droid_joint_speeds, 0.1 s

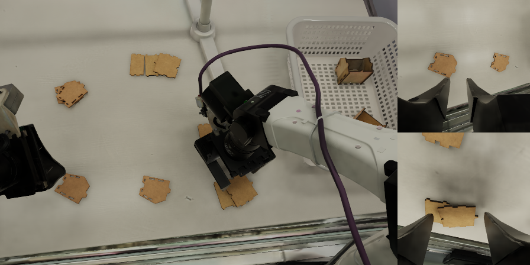R joints 37 99 58 -46 -2 8, 203 -137 24, 1 6 -100, 49 -87 -4, 72. L joints -22 45 35 -41 3 -33, 188 199 119, 55 -29 -78, 5 -93 37, 23. Camera 21 5 719, 37 -9 -93, -2 -100 9

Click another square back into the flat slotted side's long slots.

[0.00, -0.02, -0.03, 0.04, 0.00, -0.01, 0.29, 0.00, 0.00, 0.00, 0.00, 0.00, 0.00, 0.74]
